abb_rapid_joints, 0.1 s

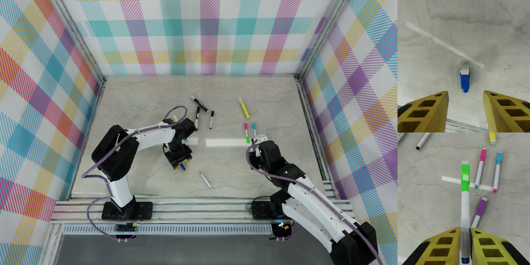R joints 28 38 20 -28 9 11, 216 -223 99, 68 17 -72, 23 -97 -1, 8. L joints -41 103 63 -53 11 -74, 198 89 37, -18 -10 -98, 55 -83 -1, 36. Camera -169 1 952, 50 1 -87, 0 -100 -1
T_ROB_R: MoveAbsJ [28.2,38.1,19.8,-28.0,9.3,11.3], vmax, fine, tool0;
T_ROB_R: g_MoveTo 8.4;
T_ROB_L: MoveAbsJ [-40.9,103.0,63.1,-53.5,11.1,-74.3], vmax, fine, tool0;
T_ROB_L: g_MoveTo 36.2;

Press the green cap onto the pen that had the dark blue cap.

T_ROB_R: MoveAbsJ [13.9,39.9,18.0,-23.5,-1.5,-0.6], vmax, fine, tool0;
T_ROB_R: g_MoveTo 0.0;
T_ROB_L: MoveAbsJ [-41.1,102.8,62.8,-52.9,10.1,-74.5], vmax, fine, tool0;
T_ROB_L: g_MoveTo 37.6;
